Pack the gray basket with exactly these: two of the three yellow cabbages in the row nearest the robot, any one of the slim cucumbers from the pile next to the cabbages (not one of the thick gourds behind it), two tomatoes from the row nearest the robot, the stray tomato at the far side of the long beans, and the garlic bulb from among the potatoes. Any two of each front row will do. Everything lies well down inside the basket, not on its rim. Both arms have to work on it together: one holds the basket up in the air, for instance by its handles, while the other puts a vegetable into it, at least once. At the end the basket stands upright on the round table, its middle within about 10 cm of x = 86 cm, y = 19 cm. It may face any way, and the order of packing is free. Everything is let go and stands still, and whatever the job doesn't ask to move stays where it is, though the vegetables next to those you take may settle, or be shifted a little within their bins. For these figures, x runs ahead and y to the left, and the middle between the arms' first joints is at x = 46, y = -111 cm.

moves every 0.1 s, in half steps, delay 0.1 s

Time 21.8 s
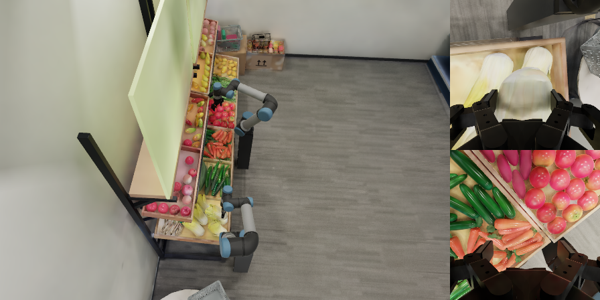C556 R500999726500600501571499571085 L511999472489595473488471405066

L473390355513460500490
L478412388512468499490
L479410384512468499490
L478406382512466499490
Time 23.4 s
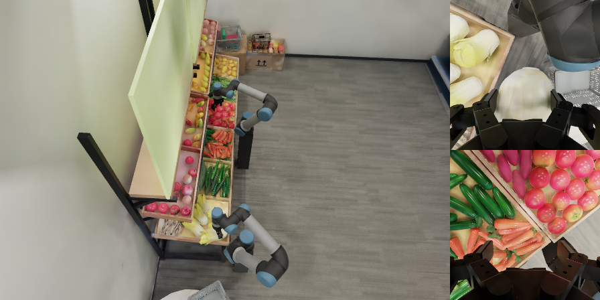C556 R500999726500600501571499571085 L501999420501599486536486408066

hold
hold
hold
hold
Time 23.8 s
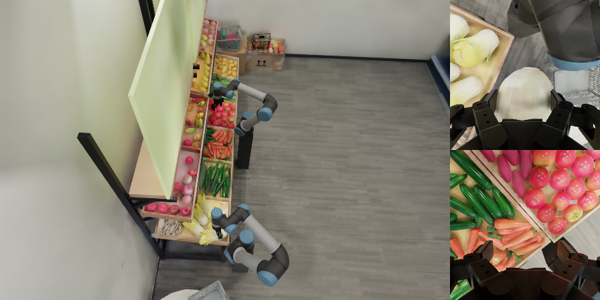C556 R500999726500600501571499571085 L501999420501599486536486408066

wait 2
L497502501
L486510498
L467522491500498500490
L443536480
L420554462501494498490
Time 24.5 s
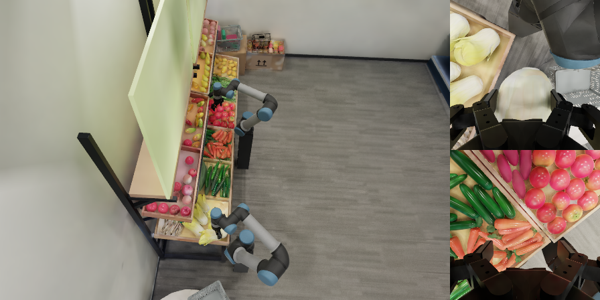C556 R500999726500600501571499571085 L499999420501599486536487408066

L402572436501494498490
L388592405501492498490
L385612368501492498490
L392628330501492498490
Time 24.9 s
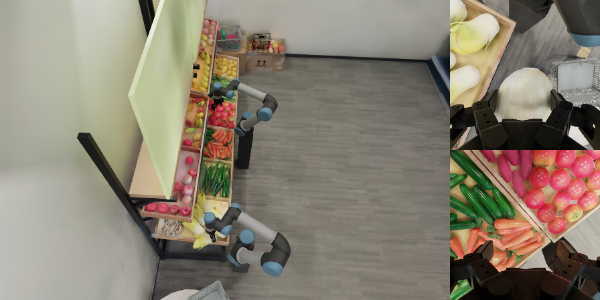C556 R500999726500600501571499571085 L488999414502599487538487409065

L412642293499492497490
L442614327499494497490
L468622306499494497490
L497628291499492497490
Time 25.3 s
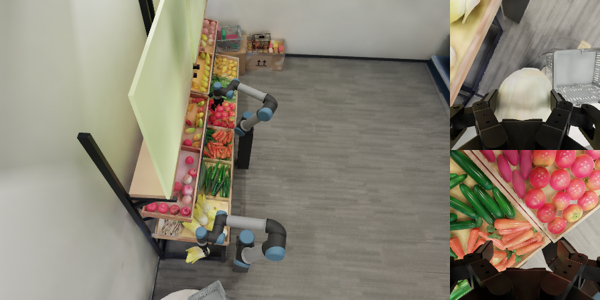C556 R500999726500600501571499571085 L476999394503599487541487410065

L526640267497492496490
L531612313499494497490
L556614310497494496490
L578612316498494495490
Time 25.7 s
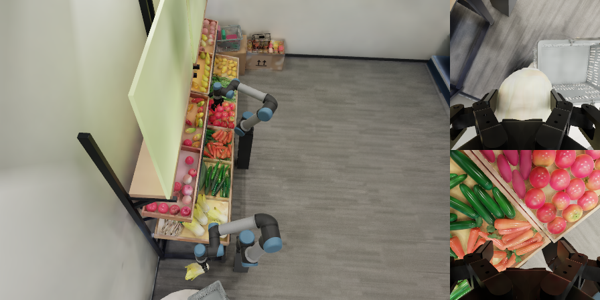C556 R500999726500600501571499571085 L476999369504599487544486411065

L596614320498494495490
L605608333500494496490
L603594361500494496490
L584570398
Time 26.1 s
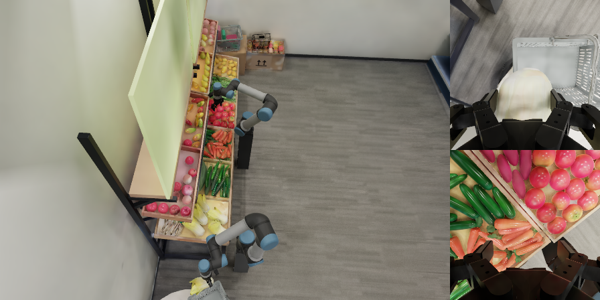C556 R500999726500600501571499571085 L485999348506599486545485412065

L559546435
L538528462
L522514482
L513508491
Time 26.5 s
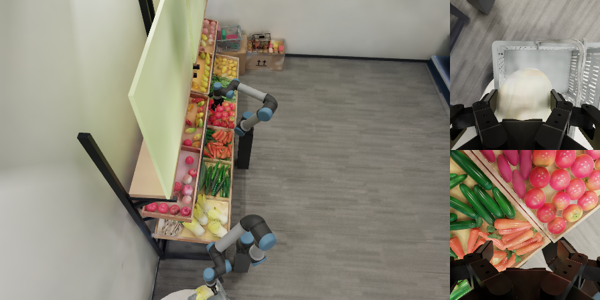C556 R500999726500600501571499571085 L492999338507599486547485413065

L511504496
L507504499
L507502499
L504502500
